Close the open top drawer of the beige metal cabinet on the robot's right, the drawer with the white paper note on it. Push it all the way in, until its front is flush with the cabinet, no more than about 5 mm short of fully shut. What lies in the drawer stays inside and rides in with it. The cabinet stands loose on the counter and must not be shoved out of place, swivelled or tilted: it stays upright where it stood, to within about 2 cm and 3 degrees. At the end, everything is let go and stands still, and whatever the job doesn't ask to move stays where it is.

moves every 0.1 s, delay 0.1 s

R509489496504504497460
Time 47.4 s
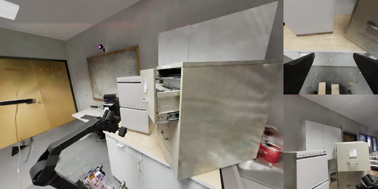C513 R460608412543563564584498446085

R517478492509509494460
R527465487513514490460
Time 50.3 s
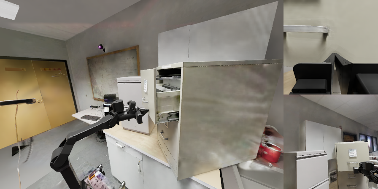C513 R513560395596494526526498404000

R531499506501503497500
R539499507501504496500
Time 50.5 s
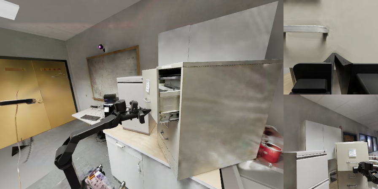C513 R517560396597492524524498403000

R546500508501503496500
R549499510501502495500
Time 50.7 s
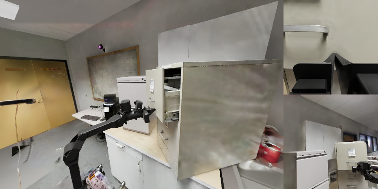C513 R525560397597490522522499402000

R546499509501501496500
R541500508500501497500
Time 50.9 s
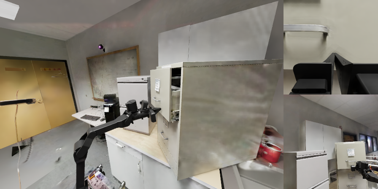C513 R535560399597486521521499402000

R530501506500500498500
R521501504500500498500
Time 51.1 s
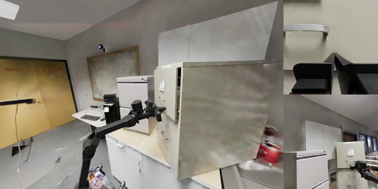C513 R543560401597484520520499402000

R513501503
R510501502
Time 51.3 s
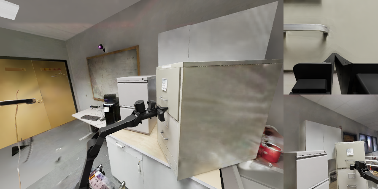C513 R546560402596483520520498402000

R507502501
R505501501
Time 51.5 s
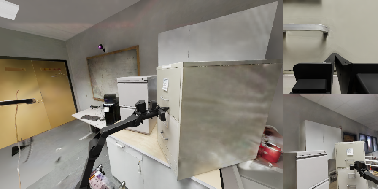C513 R548560402596483520520498402000

R504501501500500499500
R503501501
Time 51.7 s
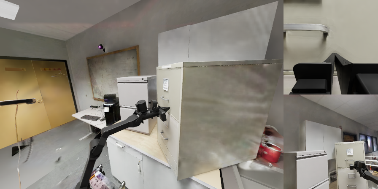C513 R548560402596483520520498402000

R504502501
R504501500
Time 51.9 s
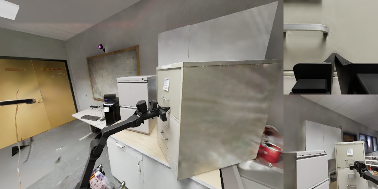C513 R549560402596482520520498402000

R503502501
R502502501
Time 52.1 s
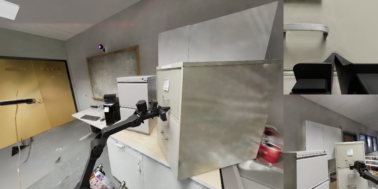C513 R549560402597483520520498402000

R502501501
R503503500
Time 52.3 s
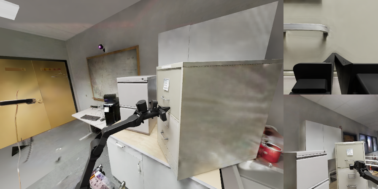C513 R549560402597483520520498402000

R503502501
R502501501
R502502500
R502502500
R503502500
R502501500
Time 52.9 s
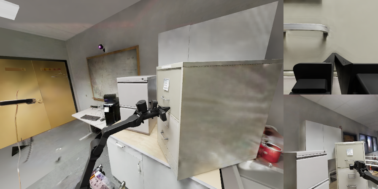C513 R549560402597483520520498402000

R503502500
R503502500
R503503500
R502502501
R502501500
R503502500
R503503501
R491503498500500500540
R479502495500500500540
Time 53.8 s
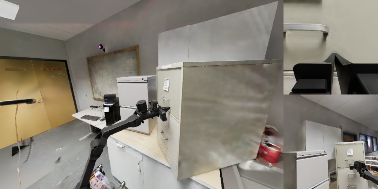C513 R549561402596483520520498402004

R467502493500500500540
R457498492500500500540
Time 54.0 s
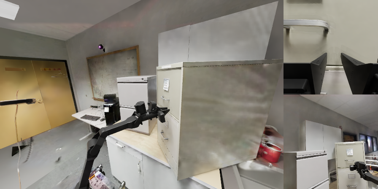C513 R544562401596483521520498402039

R463498492500500500539
R472500494500500500527
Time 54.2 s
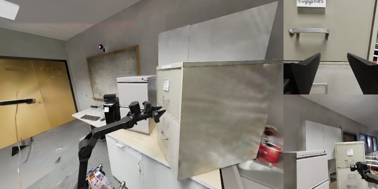C513 R536561400596482520520498402069

R486500496500500500506
R495500498
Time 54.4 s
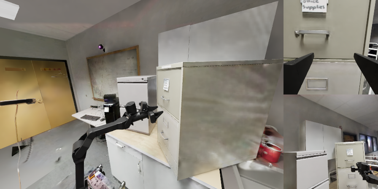C513 R531561399596482521521498402087

R499499499
hold
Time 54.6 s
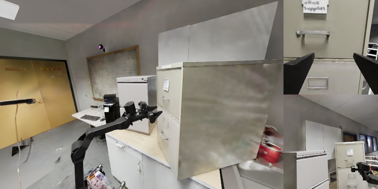C513 R530561399596482521521498402086

hold
hold
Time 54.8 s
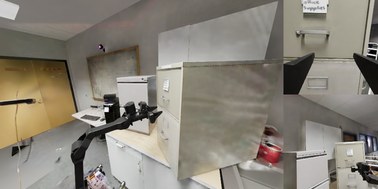C513 R530561398596483521521498402086

hold
hold
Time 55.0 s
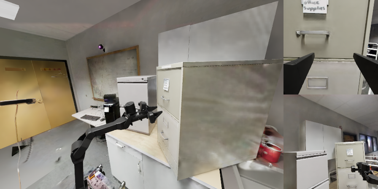C513 R530561398596482521521498402086

hold
hold
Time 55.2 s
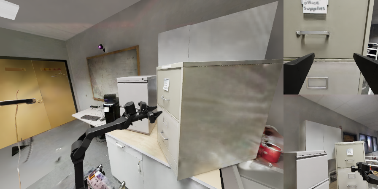C513 R530560398596482521521498402086

hold
hold
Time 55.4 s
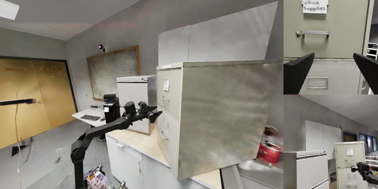C513 R530560398596482521521498402086

hold
hold
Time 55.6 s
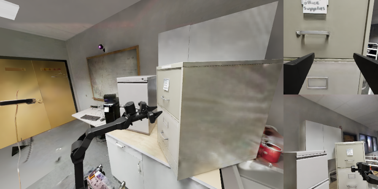C513 R530560398596482521521498402086

done
